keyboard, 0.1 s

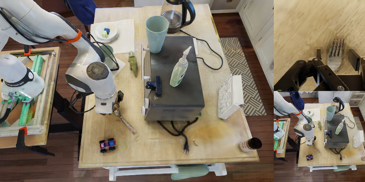R -138 816 312, 0 100 0, 73 0 68, 53. Camera 832, -2 89 45, 100 2 0

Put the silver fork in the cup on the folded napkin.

> x40
